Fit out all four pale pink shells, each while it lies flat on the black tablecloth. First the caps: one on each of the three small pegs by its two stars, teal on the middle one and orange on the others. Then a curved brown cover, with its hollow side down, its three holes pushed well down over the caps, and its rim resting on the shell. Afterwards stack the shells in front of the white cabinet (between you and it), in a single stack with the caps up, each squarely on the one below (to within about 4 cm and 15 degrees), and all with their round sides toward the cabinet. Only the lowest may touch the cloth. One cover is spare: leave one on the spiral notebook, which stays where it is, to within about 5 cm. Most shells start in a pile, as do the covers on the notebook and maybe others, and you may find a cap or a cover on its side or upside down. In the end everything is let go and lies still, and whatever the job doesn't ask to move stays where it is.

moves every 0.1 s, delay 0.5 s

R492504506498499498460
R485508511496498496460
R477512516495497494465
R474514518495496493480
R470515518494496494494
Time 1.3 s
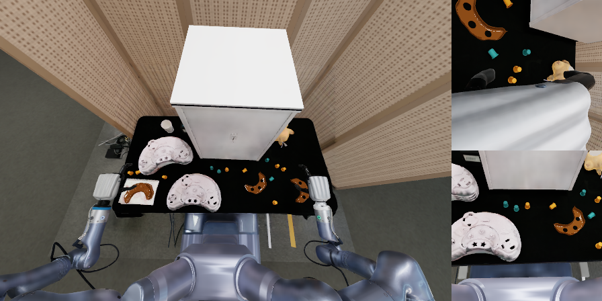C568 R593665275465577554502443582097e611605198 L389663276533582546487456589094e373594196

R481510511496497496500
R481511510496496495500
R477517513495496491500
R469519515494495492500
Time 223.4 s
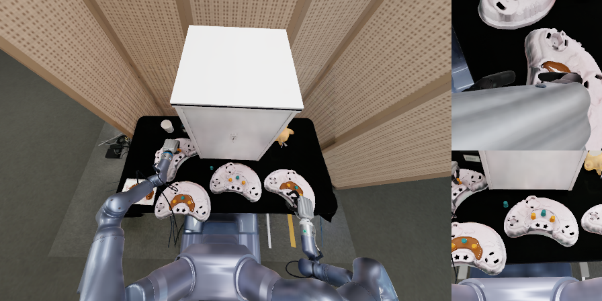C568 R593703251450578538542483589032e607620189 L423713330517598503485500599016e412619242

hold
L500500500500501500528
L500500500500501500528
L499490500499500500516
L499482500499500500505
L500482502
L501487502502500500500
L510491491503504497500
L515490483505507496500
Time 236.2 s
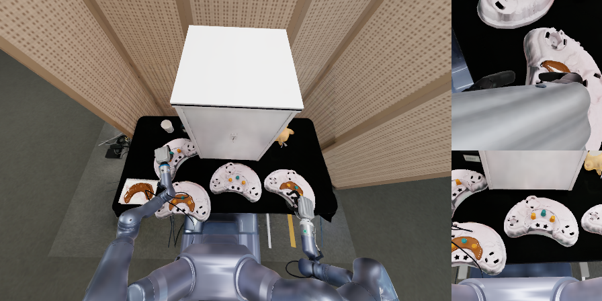C568 R593703251451578538542483589033e607620189 L411712325518591538454473585016e415638229

hold
L500500500501500500527
L500500500501500500527
L500490500500500501516
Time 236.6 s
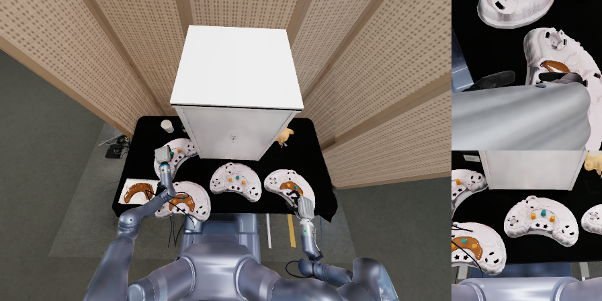C568 R593703251451578538542483589033e607620189 L412712325518591538454473585016e416637229

L499481500500500500505
L494482499502501499500
L490489497502502501500
L487490488501510503500
L482487480501516503500
L473489473499514504500
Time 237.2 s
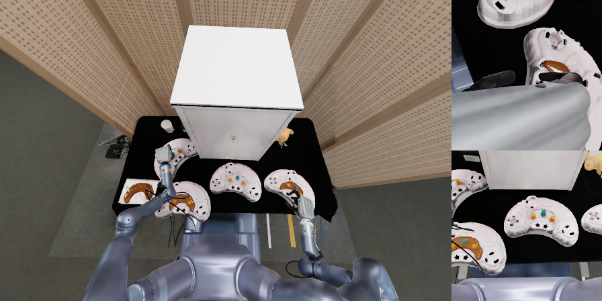C568 R593703251451578538542483589033e607620189 L414710325518591538455473585032e413636229

L476492470497513504500
L481494474496511503500
L480496474496510504500
L481497470495510503500
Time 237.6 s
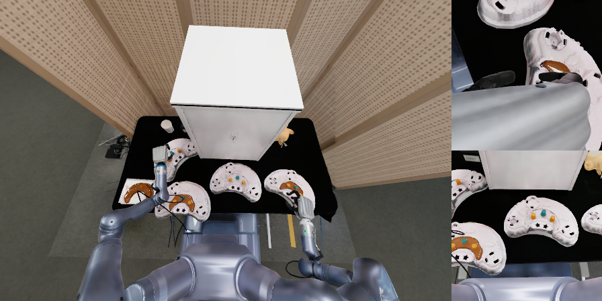C568 R593703251451578538542483589033e607620189 L411704322522590538465471589032e403630227

L478497468494510504500
L479497469493509504500
L480499468493509504500
L480499468493509503500
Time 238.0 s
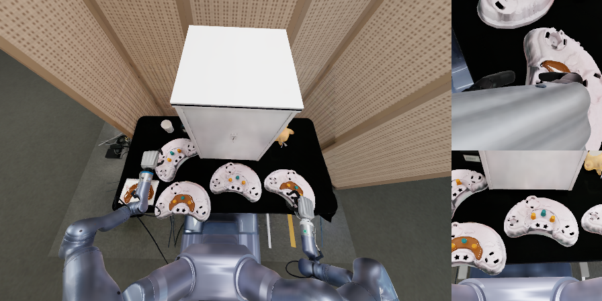C568 R593703251451578538542483589033e607620189 L403700311525592530483473595032e389620222

L479500468492508504500
L479500469492508504500
L481501468492508503500
L480503468492509504500
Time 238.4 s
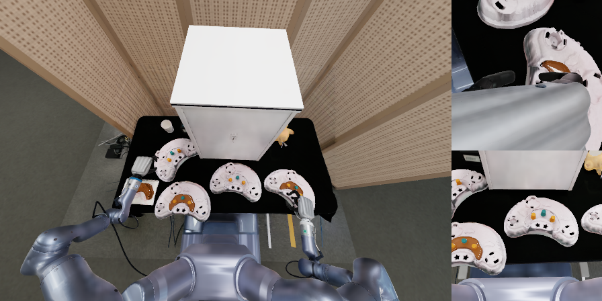C568 R593703251451578538542483589033e607620189 L396699299525595519497482598032e382610218

L481504470492508504500
L484504474493507504500
L488502481495505503500
L491503485496504503500
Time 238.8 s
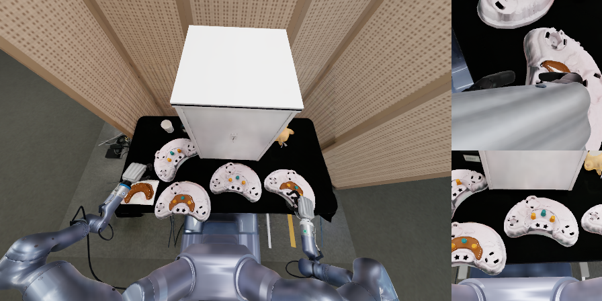C568 R593703251451578538542483589033e607620189 L389699286523597505509493599032e379602215

L492505488497504502500
L493505490497504501500
L495505491497503501500
L497504491498502501500
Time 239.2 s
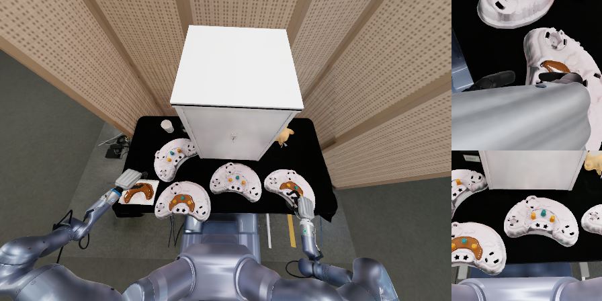C568 R593703251451578538542483589033e607620189 L383700274518598492520504598032e378598214

L497503493498502501500
L497503495
L498505497
L499507498
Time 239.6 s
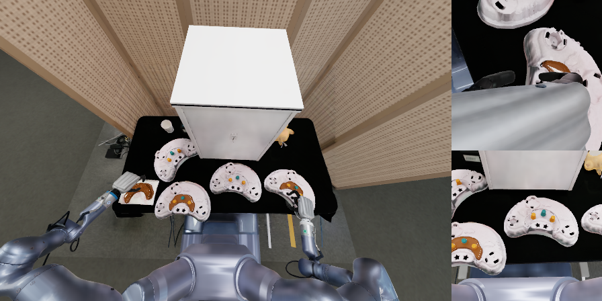C568 R593703251451578538543483589033e607620189 L380702270515598487525509596032e378598214

L499506498499501500500
L499503498
hold
hold
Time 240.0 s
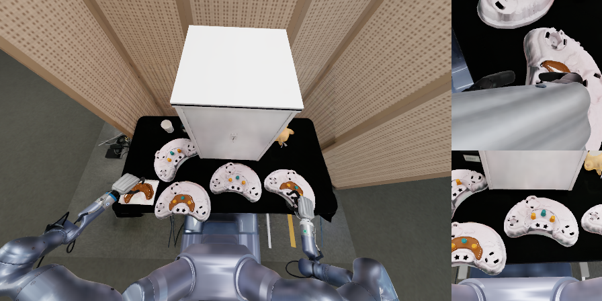C568 R593703251451578538543483589033e607620189 L379703268513598484527512596032e378598214

hold
L500502500500500500531
L500503500500500500531
L499503500500500500515
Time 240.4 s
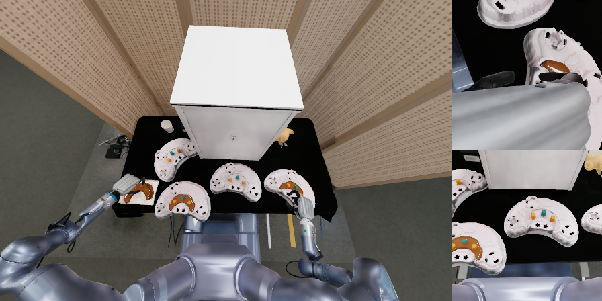C568 R593703251451578538542483589033e607620189 L378704267513598484527512595032e378600214

L499503500500500499505
L500506499
L500508499
L500508498
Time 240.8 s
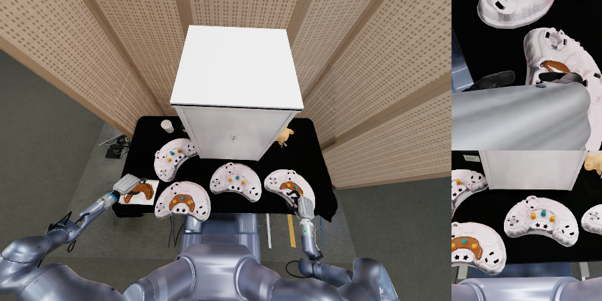C568 R593703251451578538542483589034e607620189 L379705267513598484528512595053e378600214

L499507499
L500507499
L500508499
L500505499
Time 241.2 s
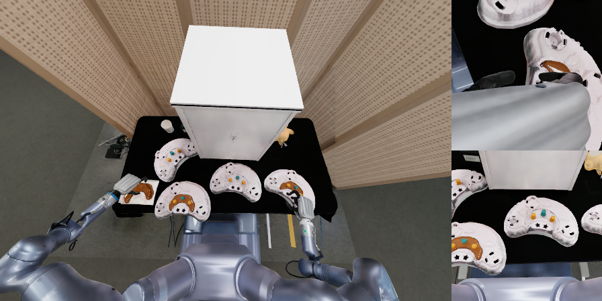C568 R593703251451578538543483589034e607620189 L378706268514598484528512595061e379603214

L500502498
hold
hold
hold
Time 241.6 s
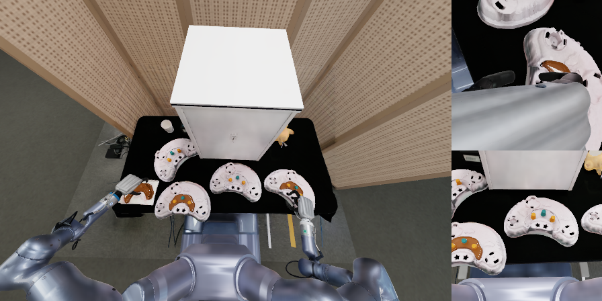C568 R593703251451578538543483589034e607620189 L378709268514598484528512595061e379606214

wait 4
L499500500500499500460
L499500500500499500460
L499500501500500501460
L499499501500500501460
L500499501500500500460
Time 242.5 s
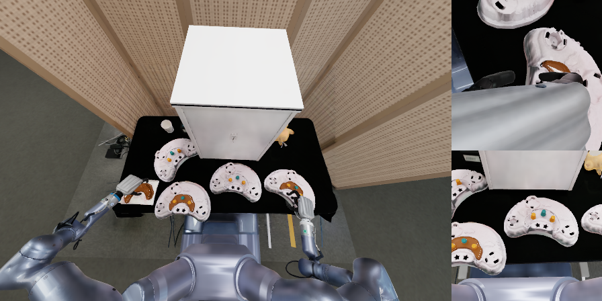C568 R593703251451578538543483589034e607620189 L378710267514598483528512595061e379607214

L500494502
L500488501
L500488502
L500491504501499500490
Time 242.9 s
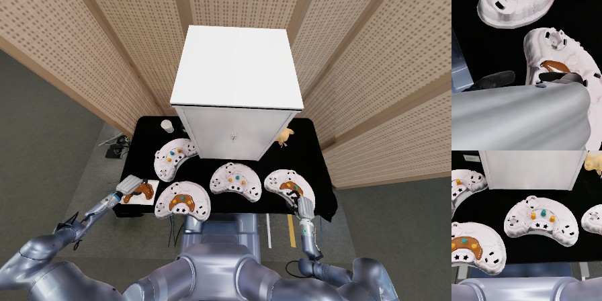C568 R593703251451578538543483589034e607620189 L378710267513598483527512595048e379606214

L506491516505495499490
L511488527508491499490
L510490523506492498490
L512493523504492498490
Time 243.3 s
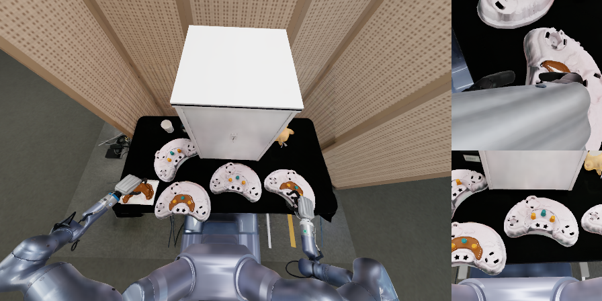C568 R593703251451578538543483589034e607620189 L378707267514598484527512595048e379604214

L516495526503492499490
L521493531504491497490
L512495520502494499490
L514498518501494498490
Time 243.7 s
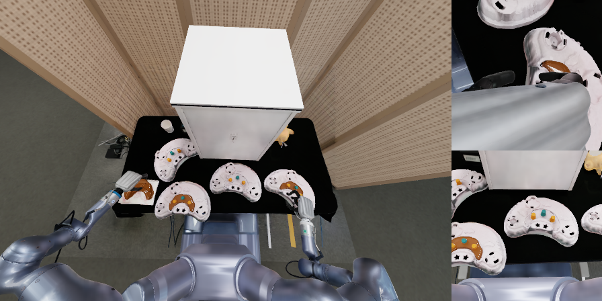C568 R593703251451578538543483589034e607620189 L381703274516598492520505598048e378601214

L518498523500492499490
L525496530501491498490
L518498519500495497490
L517500517499495497490
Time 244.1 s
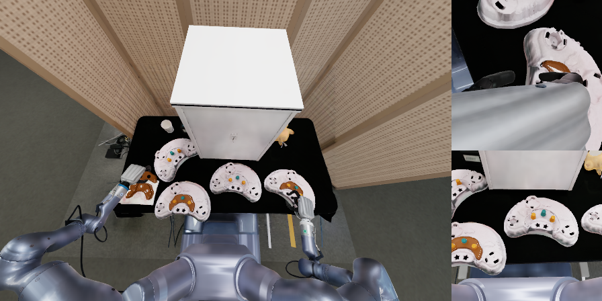C568 R593703251451578538543483589034e607620189 L387701285518598499509499600048e379600217

L518501523499493499490
L528499529499492497490
L519500517499495498490
L519500517498496498490
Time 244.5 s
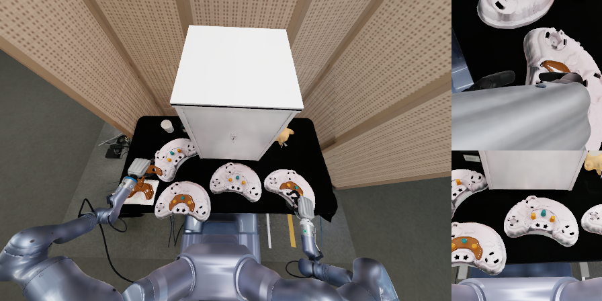C568 R593703251451578538543483589034e607620189 L393700294518598503499497600048e381600221

L520502523497494499490
L527500530497493498490
L518501518498496498490
L517502518497497499490
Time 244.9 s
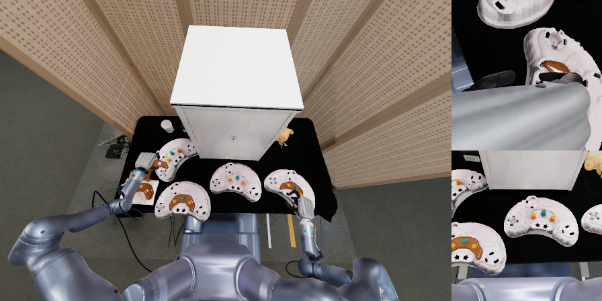C568 R593703251451578538543483589034e607620189 L400699304519598504490498599048e386601227

L518506523495495500490
L525504526496495499490
L519504516497496499490
L514506512497497499490
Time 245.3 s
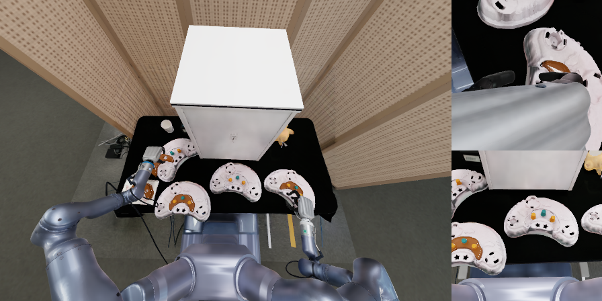C568 R593703251451578538543483589034e607620189 L407699313520598502482501598048e393601235

L511507512496498500490
L511506511497499500490
L510505508498499499490
L508506505498499500490
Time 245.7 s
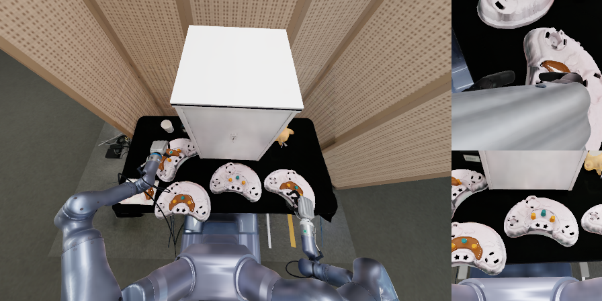C568 R593703251451578538543483589034e607620189 L414701322520598499475506597048e403602242

L507505505
L507504505498500500490
L504502502
L504504500
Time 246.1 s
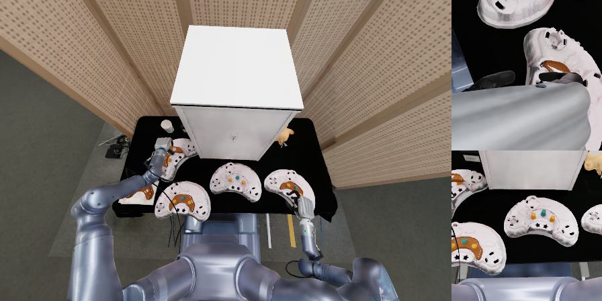C568 R593703251451578538543483589034e607620189 L417702327521598497471509595048e410603246

L502508499
L502508499
L501505498
L501502499
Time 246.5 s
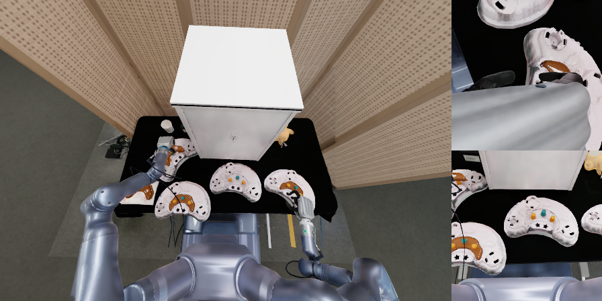C568 R593703251451578538543483589034e607620189 L419704330521598495470511595048e414605247

L501502499
L501502498
L501502498
L501501498
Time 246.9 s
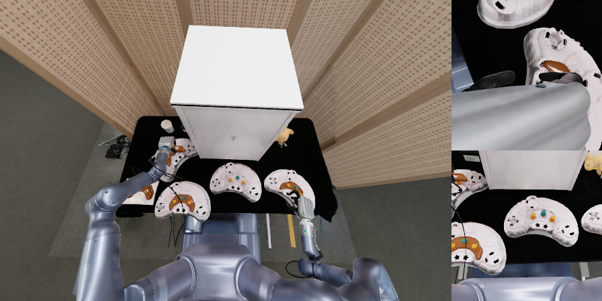C568 R593703251451578538543483589034e607620189 L420706330521598495470511595048e415606247

hold
hold
hold
hold
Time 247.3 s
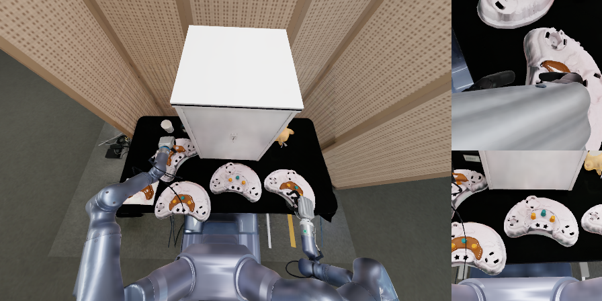C568 R593703251451578538543483589034e607620189 L420706330521598495470511595048e415607247

hold
hold
L499502500500499500490
L499505500500498500490
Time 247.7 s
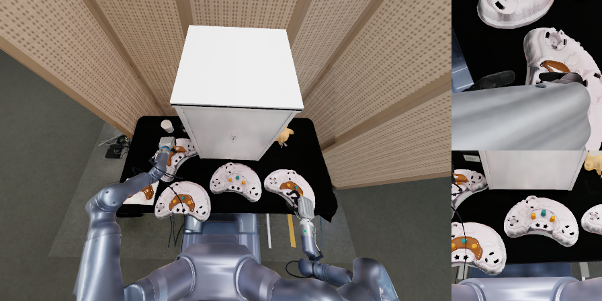C568 R593703251451578538543483589034e607620189 L420706330521598494470512595048e415607247

L500507500
L501508500
L500508500
L501506499
L502506499
L502506500
L502505500
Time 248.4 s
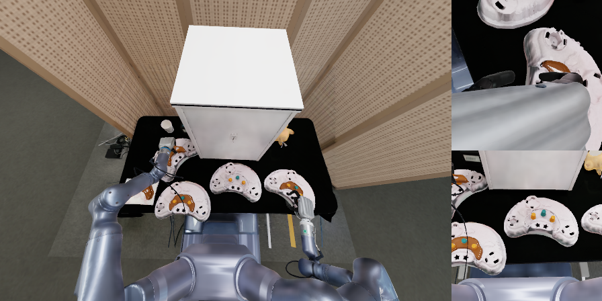C568 R593703251451578538543483589034e607620189 L419708330520598495468511594048e416608247

L502502500
hold
hold
L501501500500500499515
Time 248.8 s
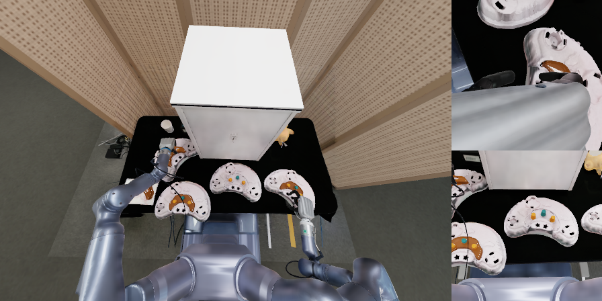C568 R593703251451578538543483589034e607620189 L419710330520598495468511594048e417611247

L501500500500500499515
L500491500500500500511
L500482500500500500505
L495484494
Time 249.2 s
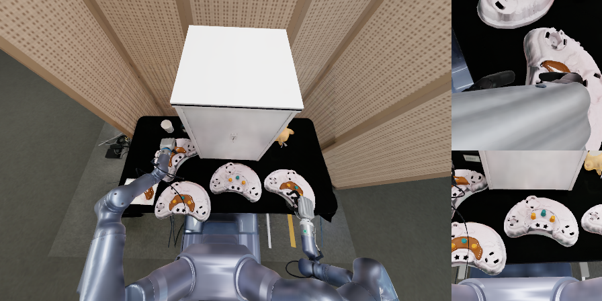C568 R593703251451578538543483589034e607620189 L419711330520598495469512594048e417612247

L491493485
L491500482
L493499491
L498503498
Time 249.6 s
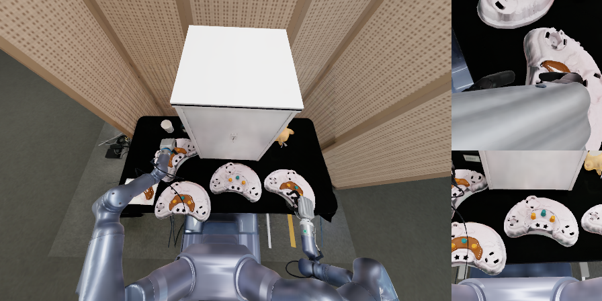C568 R593703251451578538543483589034e607620189 L420709329521598494469513594051e416610247

L501507500
L502510499
L501507499
L503504497
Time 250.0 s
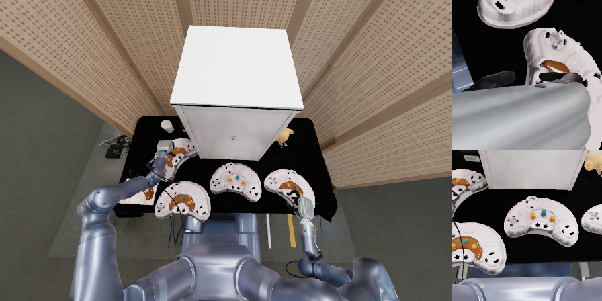C568 R593703251451578538543483589034e607620189 L417707324521598494469512594051e411605246

L505502496
L505501496
L506503496
L507504496
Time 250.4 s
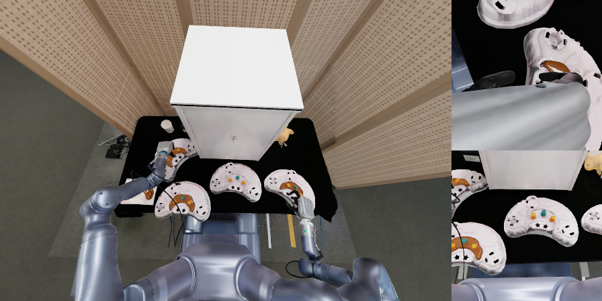C568 R593703251451578538543483589034e607620189 L417709324521598495468512594051e411607246

L506504496
L506503496
L506503496
L506504497
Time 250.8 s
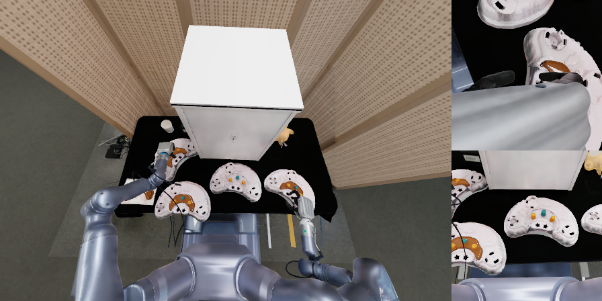C568 R593703251451578538543483589034e607620189 L418709323520598496468511594051e411608246

L506504497
L505503497
L505503497
L505503497
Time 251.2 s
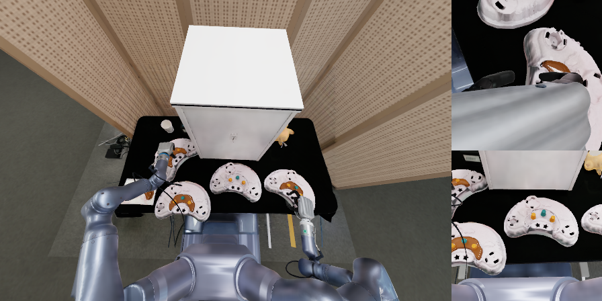C568 R593703251451578538543483589034e607620189 L418709323520598496468510594052e412608246

L505503497
L505503497
L504503497
L504503497
L504503497
L504503497
L504503497
L504503497
L504495497499501499512
L504487497499501499512
L500485499501502500507
L491484503504502502500
L478483495508505503500
L470482485511508504500
L471486487509506505500
L473488487507506504500
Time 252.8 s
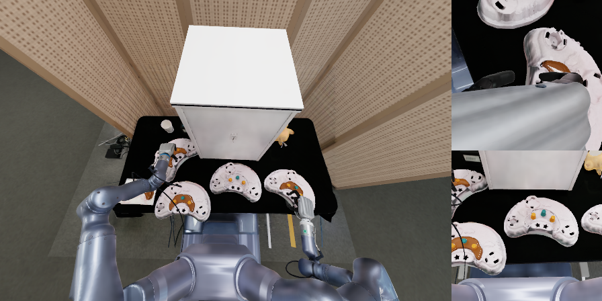C568 R593703251451578538543483589034e607620189 L421708320522597493470514595060e410605245

L472490481506507503500
L466492476506507504500
L468493476505507504500
L469494475504507505500
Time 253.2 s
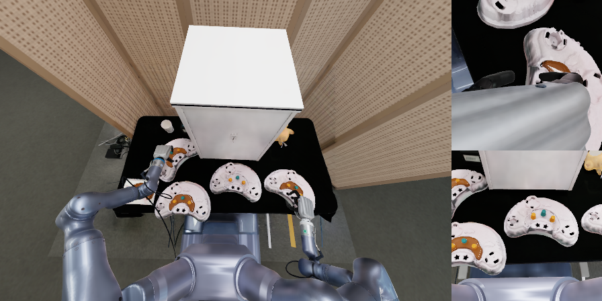C568 R593703251451578538543483589034e607620189 L416704315520598499479505598060e400603240

L470495475504507504500
L471497475504508504500
L470498475503508505500
L471498474503508505500
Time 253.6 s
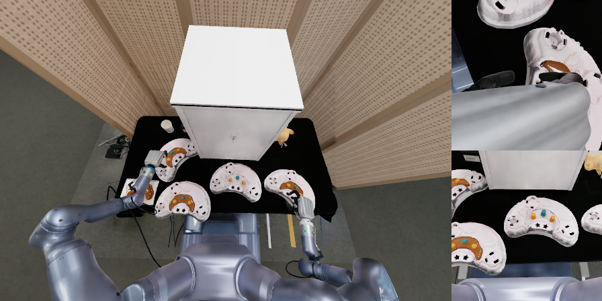C568 R593703251451578538543483589034e607620189 L408701305518598503490499600061e390602232

L472499474502509505500
L473501473501509505500
L474501473501509505500
L483499485501506503500
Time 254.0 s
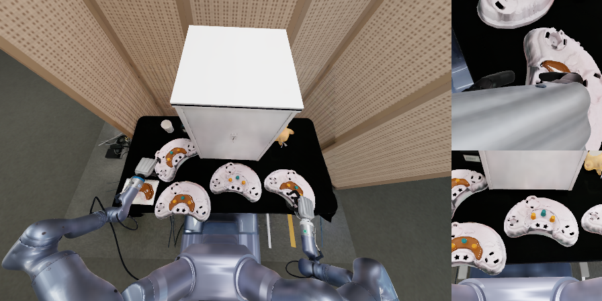C568 R593703251451578538543483589034e607620189 L399702293516599504502496600061e383602223

L485500486501507504500
L485501484501509504500
L484504480499509504500
L488502485500508503500
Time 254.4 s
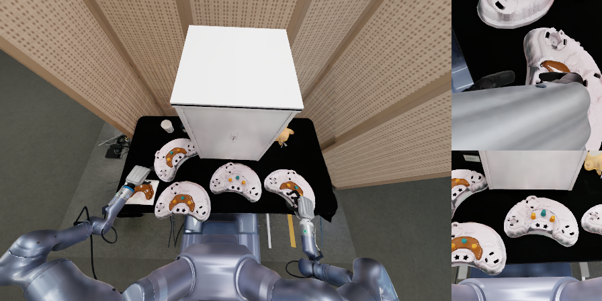C568 R593703251451578538543483589034e607620189 L389703282512599502514496599061e380602217

L492499493501505502500
L494501494500505503500
L494501494500506503500
L494501493499506503500
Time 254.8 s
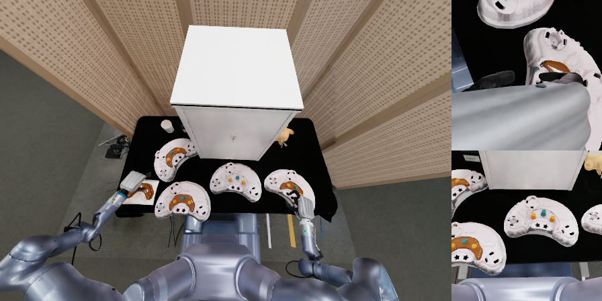C568 R593703251451578538543483589034e607620189 L383705274508600500524498597061e379604214

L495500495500506502500
L496500496500506502500
L496500496500505502500
L497501498500503502500
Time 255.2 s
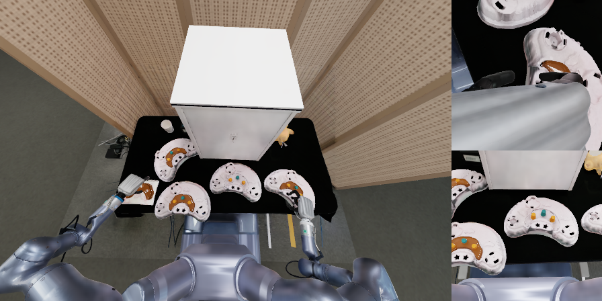C568 R593703251451578538543483589034e607620189 L381707270504600498532501595061e379606213

L498502500501503501500
hold
hold
L499497500
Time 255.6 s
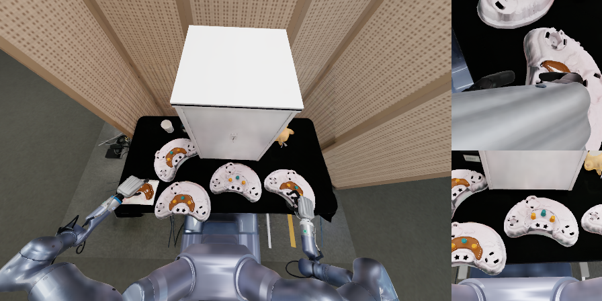C568 R593703251451578538543483589034e607620189 L379708267501600495538504592061e379607213

L499497501
L499498500
hold
hold
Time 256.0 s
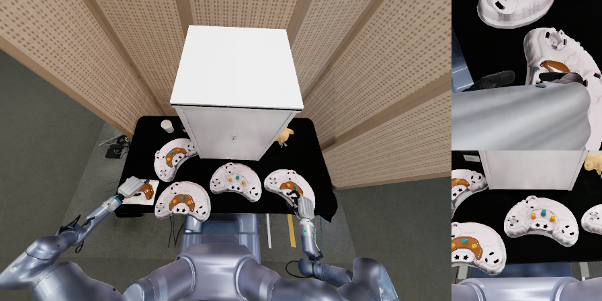C568 R593703251451578538543483589034e607620189 L379710267500600495540505591061e380609213

hold
hold
hold
L497503501500500501500
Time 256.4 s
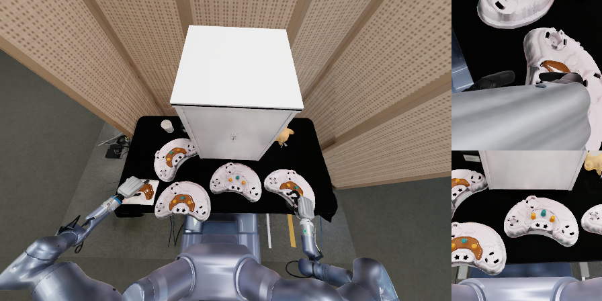C568 R593703251451578538543483589034e607620189 L379709267500600496541504591061e380609212

L495506501501500502500
L498506500
L501506500
L501507501
L502506500
L502506500
L502507500
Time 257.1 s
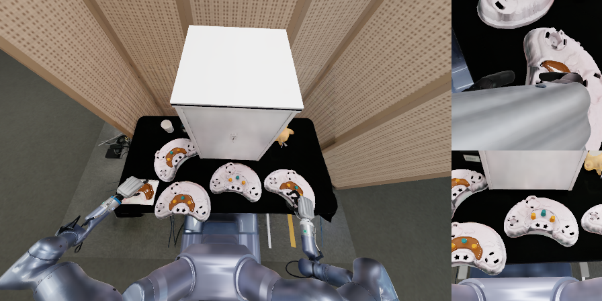C568 R593703251451578538543483589034e607620189 L377710267498600497541504591061e380611212

L502505499
L502502499
hold
L502501500
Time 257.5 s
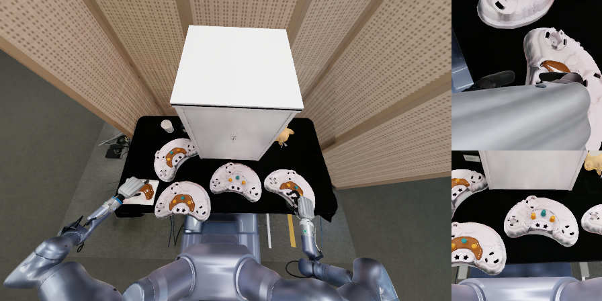C568 R593703251451578538543483589034e607620189 L377713267497600497541504591061e381614211

L502501500
hold
hold
hold
